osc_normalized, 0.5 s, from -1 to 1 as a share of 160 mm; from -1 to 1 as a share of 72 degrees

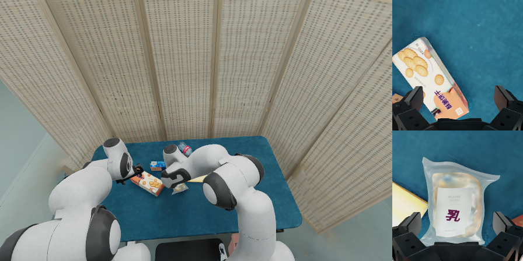R 482 83 73, 0 -1 -100, -51 86 -1, 85. L 420 315 210, 0 0 -100, -48 88 0, 85. Camera -79 -42 1120, 69 -1 -72, -2 -100 -1

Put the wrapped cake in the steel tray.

[-0.002, -0.002, 0.002, 0.000, 0.000, 0.000, -1.00, -0.001, 0.000, 0.001, 0.000, 0.000, 0.000, -0.99]
